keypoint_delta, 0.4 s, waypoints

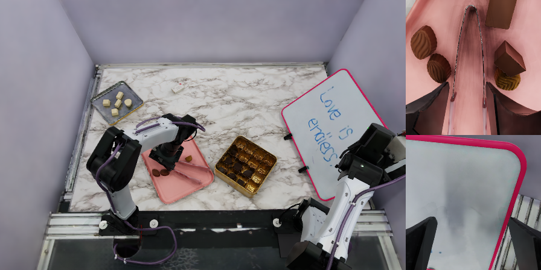R 532 734 319, 82 50 29, 33 0 -94, 88. L -125 921 401, -35 94 3, 35 10 93, 45. Camera 953, 0 87 50, 100 0 0

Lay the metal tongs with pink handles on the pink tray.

R500501501500499499499500499 L500395500504499509500501500
